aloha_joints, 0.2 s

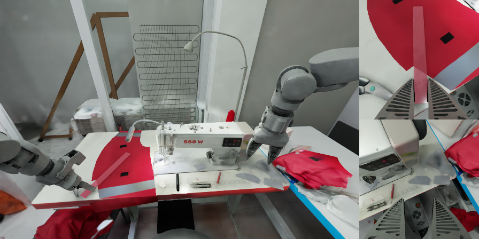R joints 76 -62 -159 -117 172 -24 -59, 309 -313 195, 15 -6 -99, -36 -93 0, 69. L joints -62 85 166 -102 -75 33 -10, 320 428 18, 34 -16 -93, -44 -90 0, 32. Base. Camera -117 26 630, 87 -3 -50, -3 -100 1
[-1.083, 1.481, 2.895, -1.777, -1.306, 0.581, -0.174, 0.26, 1.334, -1.079, -2.769, -2.044, 3.003, -0.419, -1.030, 0.58, 0.000, 0.000, 0.000]

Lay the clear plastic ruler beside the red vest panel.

[-1.081, 1.481, 2.894, -1.778, -1.310, 0.581, -0.169, 0.22, 1.334, -1.079, -2.769, -2.044, 3.003, -0.419, -1.030, 0.58, 0.000, 0.000, 0.001]
